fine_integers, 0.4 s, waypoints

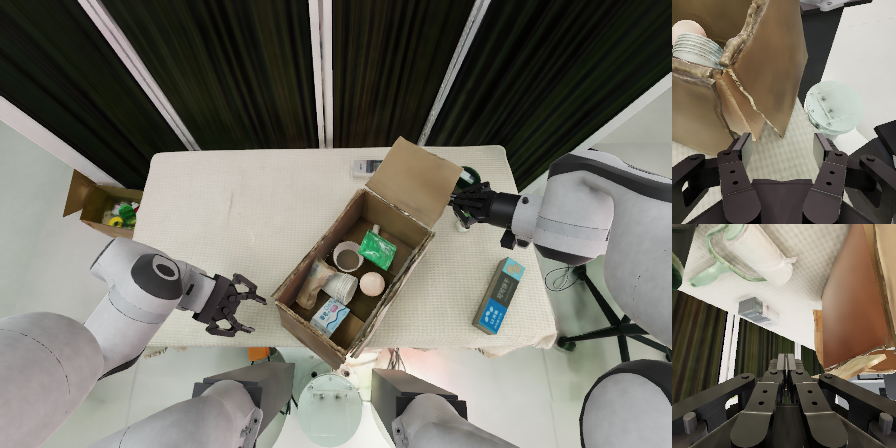R 515 -265 190, 43 73 -53, -86 51 0, 1. L 225 183 113, -21 -64 -73, -95 31 0, 55. Camera 178 -16 864, 36 3 -93, 6 -100 -1
51456,-26520,18968,-10914,19035,5998,129,22493,18334,11333,14579,-20039,5676,5519

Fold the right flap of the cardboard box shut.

49386,-25112,22802,-11334,19626,5798,32,21051,18031,6376,14709,-19831,5897,5527
